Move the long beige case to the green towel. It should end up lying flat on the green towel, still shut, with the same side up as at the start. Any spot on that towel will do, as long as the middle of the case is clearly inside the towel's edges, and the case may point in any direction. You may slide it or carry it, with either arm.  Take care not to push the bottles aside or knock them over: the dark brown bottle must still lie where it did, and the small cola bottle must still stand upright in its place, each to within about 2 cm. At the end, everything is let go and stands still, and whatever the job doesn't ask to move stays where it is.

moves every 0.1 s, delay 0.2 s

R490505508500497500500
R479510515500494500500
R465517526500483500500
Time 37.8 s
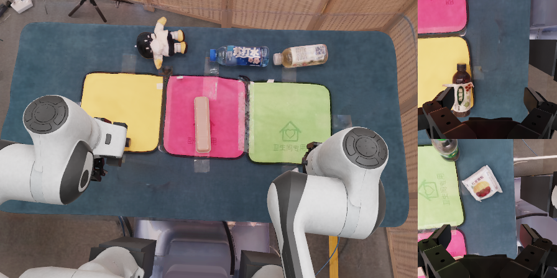C577 R561709275500600496489496401085e550621161 L436709286499600498492498400085e426621170

R455524534499473501500
R449530539498466502500
R447532541498462503500
R448533543497460503500
R448532543497459503500
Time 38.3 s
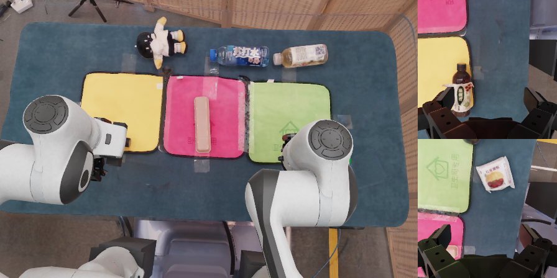C577 R547714283502600499520499402085e552618169 L436709286499600498492498400085e426621170

R448532543497459502500
R448533542498459502500
R448534542498459502500
R449535541498459502500
R450535541498459501500
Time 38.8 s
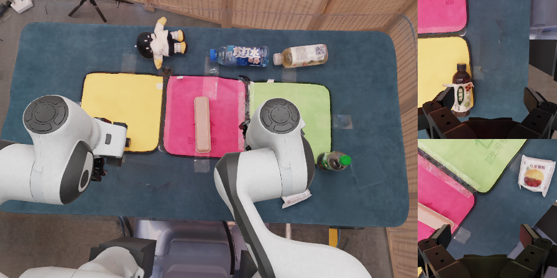C577 R529724296502600500567499426085e552614189 L436709286499600498492498400085e426621170

R450536541498459501500
R451538541498459501500
R452539541499459501500
R453541540499460501500
R454542540499462500500
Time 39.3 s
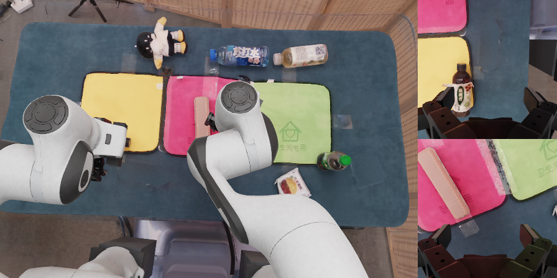C577 R512734308500600500595500469085e547616209 L436709286499600498492498400085e426621170

R459540536499471500500
R463538533500479499500
R472531527500488499500
R479525522500493499500
R487516515500496499500
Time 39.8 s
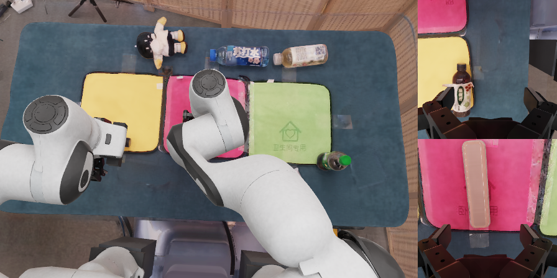C577 R498746319499600500600501503085e541621226 L436709286499600498492498400085e426621170

R493510511500497499500
R497506507
R498505505
R499505503
R499506503
